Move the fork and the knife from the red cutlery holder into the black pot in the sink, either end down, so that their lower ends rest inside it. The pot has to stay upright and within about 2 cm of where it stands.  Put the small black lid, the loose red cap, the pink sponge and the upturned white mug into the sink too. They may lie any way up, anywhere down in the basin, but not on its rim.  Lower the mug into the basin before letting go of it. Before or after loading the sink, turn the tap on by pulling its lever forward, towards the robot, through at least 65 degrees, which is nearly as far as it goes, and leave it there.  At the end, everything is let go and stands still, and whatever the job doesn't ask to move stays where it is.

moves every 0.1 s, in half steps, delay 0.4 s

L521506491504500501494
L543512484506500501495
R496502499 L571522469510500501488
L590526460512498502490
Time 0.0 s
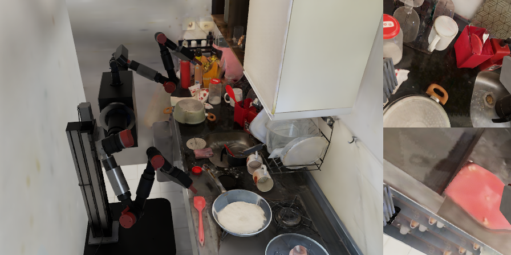C535 R499792539555583510560469426070e438790502 L512717737577563511542464416070e473736709

L599534455514500502480
L601536457514500502483
L599544455514500502491
L597546455514500502500
L595550456514500502500
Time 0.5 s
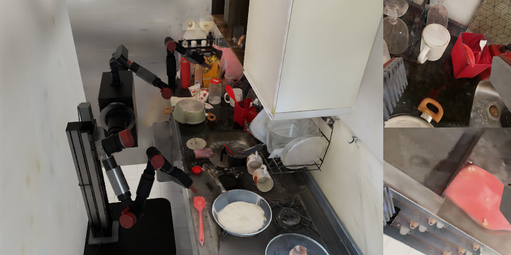C535 R499792539555583510560469426070e438790502 L530721729577561517542472414053e470743704

L594552458514500500500
L592558460512500500500
L588560461512500500500
L585564467512500500500
L582562473510500499500
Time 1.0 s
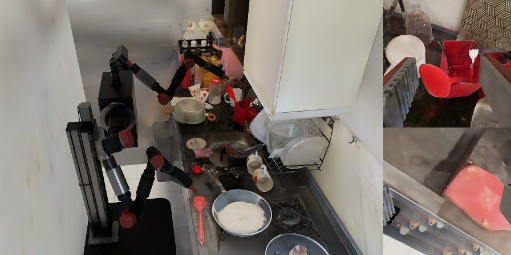C535 R499792539555583510560469426070e438790502 L557733716577559525541484410041e467750701

L575556486508500501500e516472514
L565552497506500501500
L547538510
L530528516
L514512514
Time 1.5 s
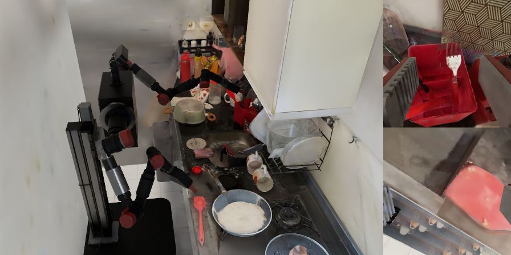C535 R499792539555583510560469426070e438790502 L580751705577556530540493409041e467749700

L503502508
L499498504
L499498504
L499498504
L499500506
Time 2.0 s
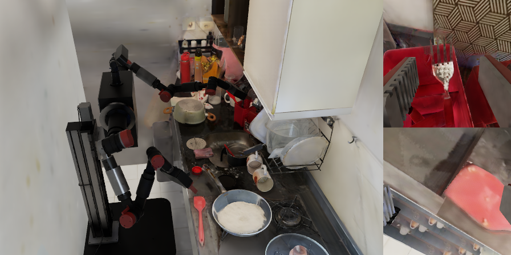C535 R499792539555583510560469426070e438790502 L590759706577556531540496408041e470745703

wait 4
L515510508
L530520514
L536522517
L538522519
L534518519
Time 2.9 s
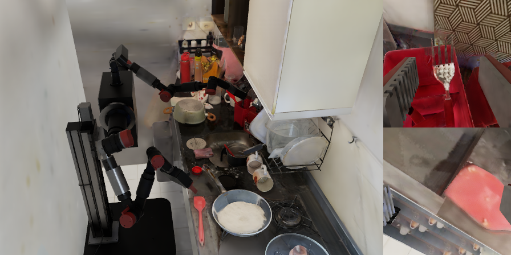C535 R499792539555583510560469426070e438790502 L590759707577556531540495409041e470744703

L530514514
L517506508500500498460
L504494503502500498460
L500502500500500500469
L500500500500500500479
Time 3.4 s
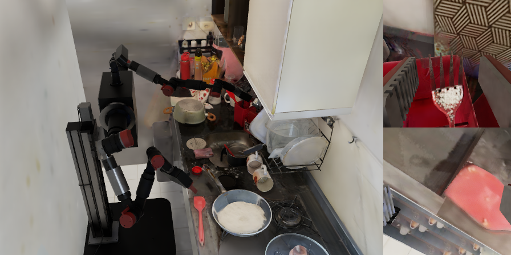C535 R499792539555583510560469426070e438790502 L599766712577556531541495409041e473734705

L500500500500500500479
L500500500500500500479
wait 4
L498474498505500495490
L499448496510500487490
L493440495514500484490
L489426492517502482490
L484418486517502480490
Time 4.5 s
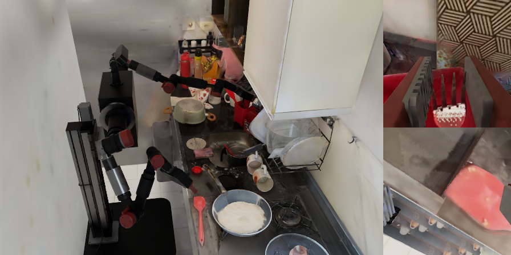C535 R499792539555583510560469426070e438790502 L601764713578554532541495409021e474731705

L478410483519500478490
L473404478519502480490
L469402474519502482490
L471430460514506486490
L471456448509512491490
